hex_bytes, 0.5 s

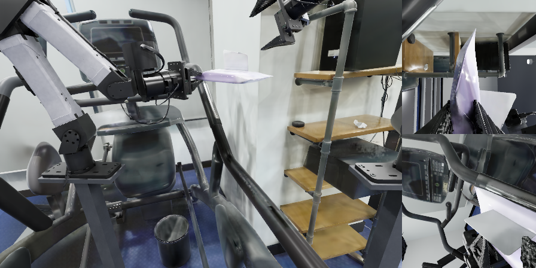R 165 -70 584, -58 39 71, 26 92 -29, 94. L -7 41 611, 74 -2 68, -1 -100 -2, 18. Camera 345, -2 35 94, 100 7 0

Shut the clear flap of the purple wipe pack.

7857A1A707F77C27D10007F08117F77F67FB7FFFFF
